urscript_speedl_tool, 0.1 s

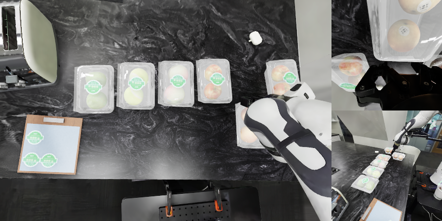R 408 651 135, -1 94 35, -100 0 -3, 68. Camera 700, 11 99 13, 99 -11 0

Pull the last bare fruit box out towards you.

speedl(in_tool([0.005, 0.002, -0.001, 0.00, 0.00, 0.00]), a=5)
rq_move(57)
